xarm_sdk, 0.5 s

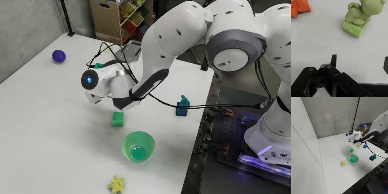R 679 -21 147, 6 -57 -82, -99 -12 1, 75. Camera 312 545 889, 24 -61 -76, -93 -36 0
arm.set_servo_cartesian([679.2, -20.5, 146.8, 179.3, -35.1, -82.7])
arm.set_gripper_position(722)

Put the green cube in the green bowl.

arm.set_servo_cartesian([658.8, 36.1, 146.5, 178.0, -10.2, -73.5])
arm.set_gripper_position(725)
